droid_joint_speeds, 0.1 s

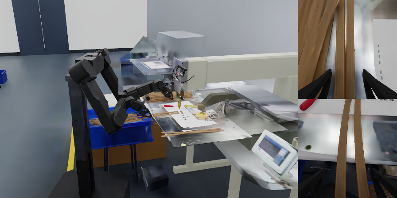R joints -31 12 80 -106 -21 -59 56, 378 56 15, 68 32 -66, 42 -91 -1, 79. L joints 25 -8 19 83 -2 2 -70, 531 399 26, 58 24 -78, 40 -92 1, 55. Camera 559 -1705 776, -9 93 -34, 99 10 0

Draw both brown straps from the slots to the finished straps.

[0.01, -0.01, -0.01, 0.02, 0.00, 0.00, 0.00, 0.20, -0.01, 0.00, 0.00, -0.05, 0.01, 0.00, 0.07, 0.44]
